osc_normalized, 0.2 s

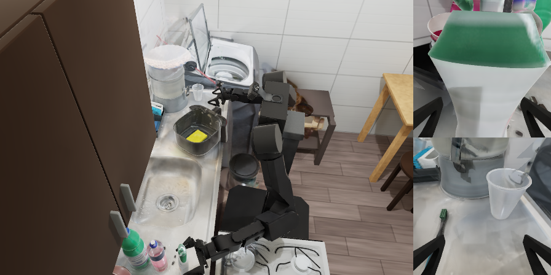R 489 -399 213, 93 -6 -37, -6 -100 0, 99. L 361 671 253, 83 54 -14, 55 -84 0, 99. Base. Camera 155 1114 1470, 16 -67 -73, -97 -24 0

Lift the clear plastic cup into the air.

[0.050, -0.034, -0.042, 0.028, 0.006, 0.007, -0.99, 0.000, 0.000, 0.000, 0.000, 0.000, 0.000, -1.00, 0.000, 0.000, 0.000]
